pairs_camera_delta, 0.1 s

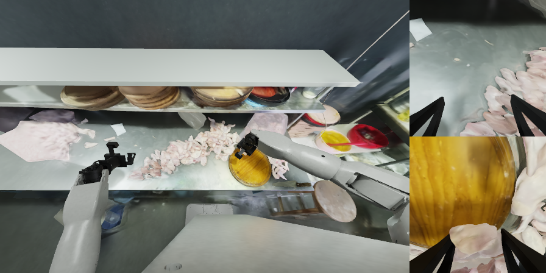R 273 101 801, 6 48 87, -71 -60 38, 58. L -464 108 679, -1 -24 97, 100 0 1, 89. Base. Head 0 58. Camera 821, 1 -52 -85

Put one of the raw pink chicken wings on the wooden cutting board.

R: position x=+16 y=+14 z=-8 rotation rx=+2.7 ry=-1.5 rz=-0.7 grip=-7 | L: position x=+0 y=+0 z=+0 rotation rx=-0.1 ry=-0.1 rz=+0.1 | base forward=+0 left=+0 turn_left=+0.0
